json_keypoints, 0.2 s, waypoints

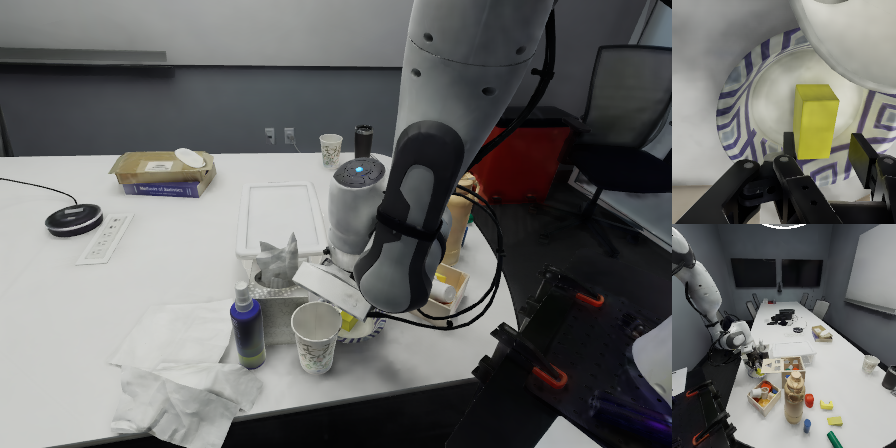R 482 120 63, 14 -19 -97, 97 21 9, 44. Camera 160 535 605, 56 -62 -56, -72 -69 4
{"arm": {"points": [466.0, 143.8, 179.6, 451.1, 113.7, 59.9, 513.7, 127.2, 66.0]}}

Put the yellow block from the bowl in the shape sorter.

{"arm": {"points": [465.0, 143.5, 178.9, 448.0, 114.5, 59.2, 511.0, 127.7, 64.5]}}
